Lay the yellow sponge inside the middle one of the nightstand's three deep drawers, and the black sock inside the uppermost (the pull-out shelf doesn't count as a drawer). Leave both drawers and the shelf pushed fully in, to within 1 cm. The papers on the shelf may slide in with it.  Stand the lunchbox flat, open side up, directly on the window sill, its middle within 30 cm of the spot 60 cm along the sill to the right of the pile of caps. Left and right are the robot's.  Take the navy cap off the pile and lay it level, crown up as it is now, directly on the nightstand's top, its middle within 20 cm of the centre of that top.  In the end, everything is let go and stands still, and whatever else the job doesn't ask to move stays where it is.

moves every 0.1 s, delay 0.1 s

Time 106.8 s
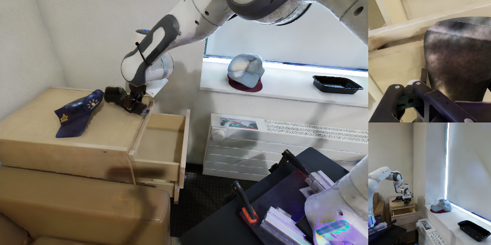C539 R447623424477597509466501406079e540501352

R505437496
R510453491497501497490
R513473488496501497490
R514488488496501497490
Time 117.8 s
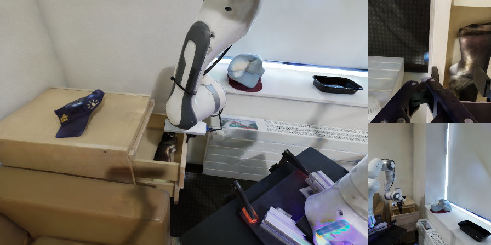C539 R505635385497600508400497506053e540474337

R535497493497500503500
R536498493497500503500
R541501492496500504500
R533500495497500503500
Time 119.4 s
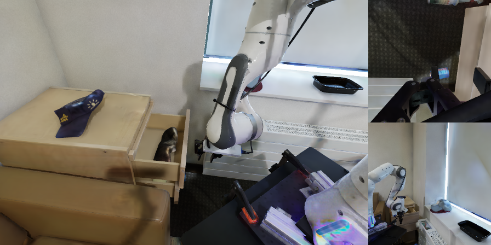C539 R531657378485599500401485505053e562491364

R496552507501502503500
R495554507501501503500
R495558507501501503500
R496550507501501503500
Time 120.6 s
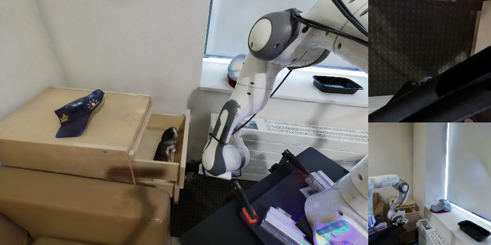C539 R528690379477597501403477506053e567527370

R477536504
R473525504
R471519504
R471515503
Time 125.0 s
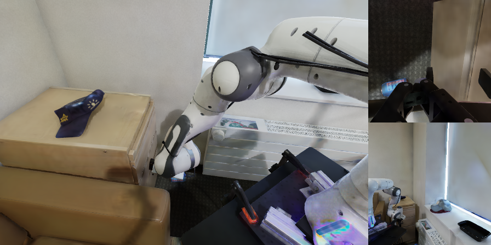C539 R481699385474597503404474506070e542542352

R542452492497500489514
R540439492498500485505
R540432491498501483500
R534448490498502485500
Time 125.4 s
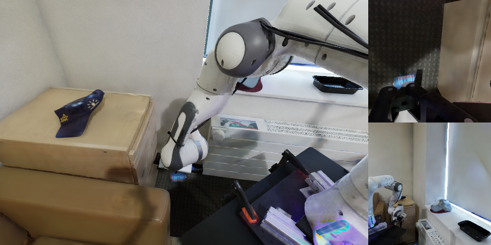C539 R489688385480598502402480504090e542528356

R526466489498503488500
R521483490498504492500
R518496493498504494500
R516502495499504495500
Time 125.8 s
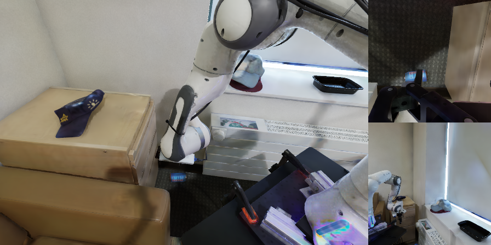C539 R493677383487599501401487504090e538514353

R513503498499504496500
R508502499499503497500
hold
hold
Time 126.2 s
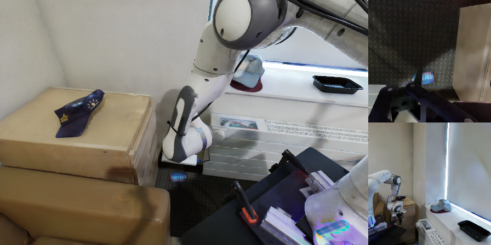C539 R497678382491600500401491507090e537513353

R498498501
R498499501
hold
hold
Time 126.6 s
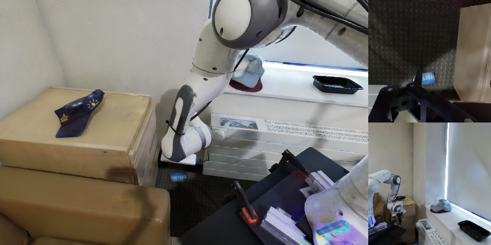C539 R497677382491600500401491507090e536513352

hold
hold
hold
hold
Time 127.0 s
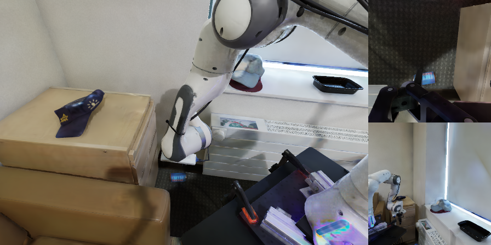C539 R497677382491600500401491507090e536512352

hold
hold
hold
hold
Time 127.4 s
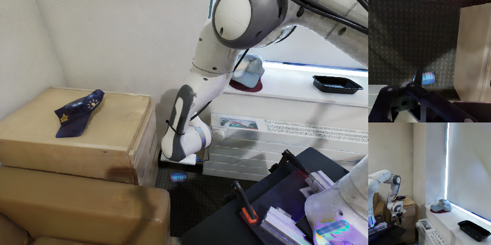C539 R497677382491600500401491507090e536512352

hold
hold
hold
hold
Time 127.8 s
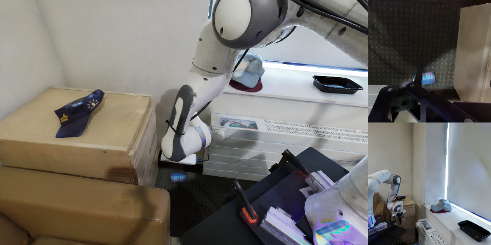C539 R497677382491600500401491507090e536512352

done
